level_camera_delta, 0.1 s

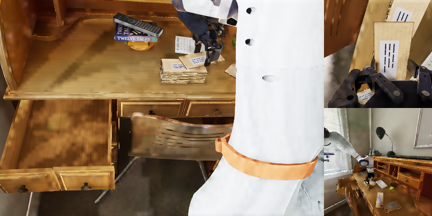R 216 621 770, 1 100 0, -42 1 91, 69. Camera 713, 9 76 64, 99 -11 0

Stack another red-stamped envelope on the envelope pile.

R475502497501519501471
